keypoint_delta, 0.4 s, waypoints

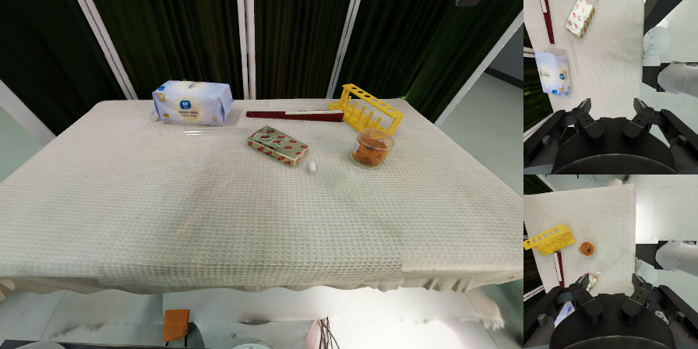R 236 19 248, 2 100 3, -4 3 -100, 85. L -264 16 272, -1 100 2, -5 2 -100, 85. Camera 337, 0 73 68, 100 0 0

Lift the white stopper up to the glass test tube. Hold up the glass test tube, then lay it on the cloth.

R489527517511502450488497537 L529524527491499541485501458
